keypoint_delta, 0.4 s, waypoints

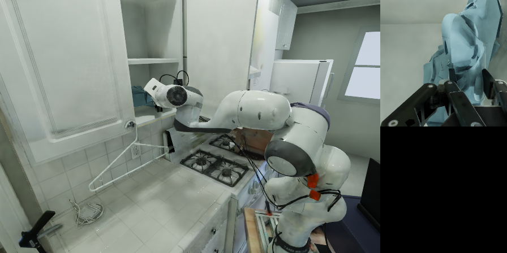R -187 212 899, -43 23 88, 10 97 -21, 36. Camera 777, 0 38 92, 100 0 0

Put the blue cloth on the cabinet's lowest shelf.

R491507512486555480482488491
